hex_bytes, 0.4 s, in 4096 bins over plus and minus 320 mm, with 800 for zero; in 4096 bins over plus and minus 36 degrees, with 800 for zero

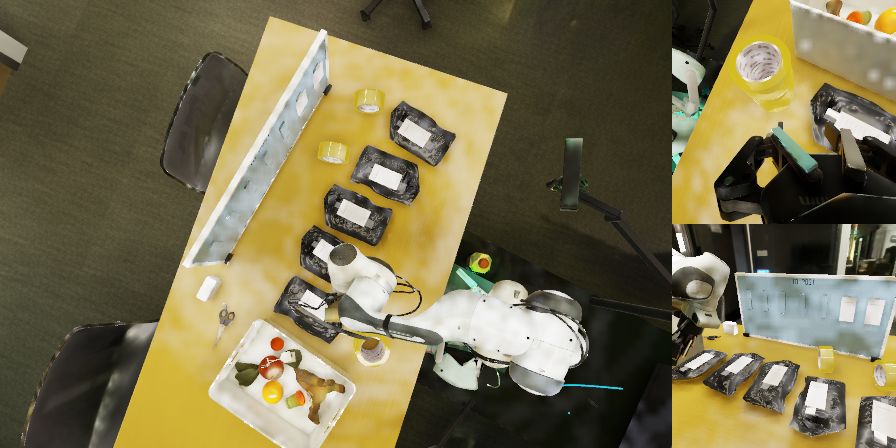R 43 1285 -190, 8 85 -52, -99 11 3, 62. Camera 1432, 0 100 7, 100 0 0

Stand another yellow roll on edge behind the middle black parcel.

97E7A783F7AFA017184C1
